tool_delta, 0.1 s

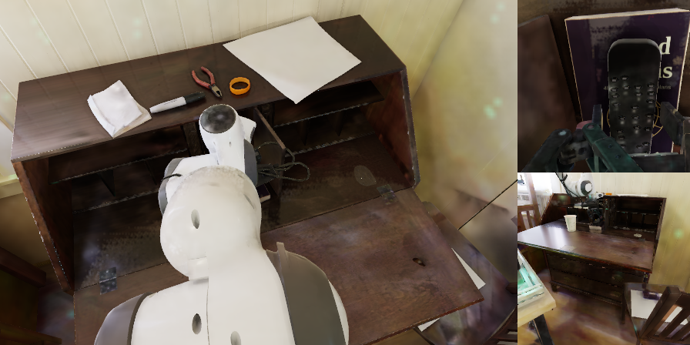R -57 787 522, 6 96 27, -91 17 -38, 59. Camera 837, 0 83 56, 100 0 0

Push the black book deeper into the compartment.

R513497455497497502497
